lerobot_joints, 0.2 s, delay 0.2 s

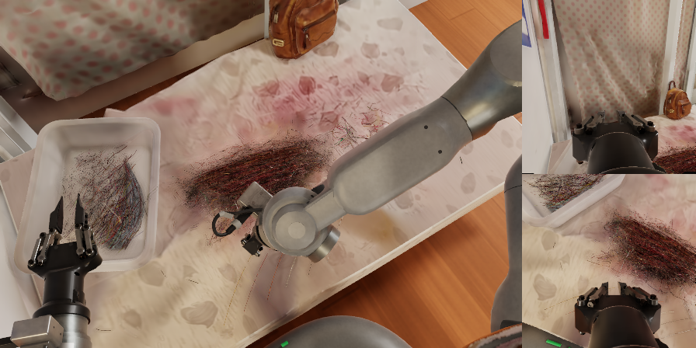R joints -136 -55 91 123 148 -15 61, 396 -59 82, 33 8 -94, 38 -93 5, 19. L joints 38 -4 9 -137 -80 1 -32, 510 189 317, 93 -31 -18, -32 -95 0, 24. Camera 140 66 934, 38 -22 -90, -50 -87 0
{"right_j1.pos": -135.8, "right_j2.pos": -55.2, "right_j3.pos": 91.2, "right_j4.pos": 123.3, "right_j5.pos": 148.4, "right_j6.pos": -15.2, "right_j7.pos": 61.2, "right_grip.pos": 20, "left_j1.pos": 37.5, "left_j2.pos": -3.9, "left_j3.pos": 8.6, "left_j4.pos": -137.5, "left_j5.pos": -80.0, "left_j6.pos": 0.6, "left_j7.pos": -32.2, "left_grip.pos": 25}

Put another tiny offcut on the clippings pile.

{"right_j1.pos": -141.1, "right_j2.pos": -69.7, "right_j3.pos": 94.1, "right_j4.pos": 115.0, "right_j5.pos": 144.5, "right_j6.pos": -17.8, "right_j7.pos": 56.0, "right_grip.pos": 20, "left_j1.pos": 37.5, "left_j2.pos": -3.9, "left_j3.pos": 8.6, "left_j4.pos": -137.5, "left_j5.pos": -80.0, "left_j6.pos": 0.6, "left_j7.pos": -32.2, "left_grip.pos": 25}
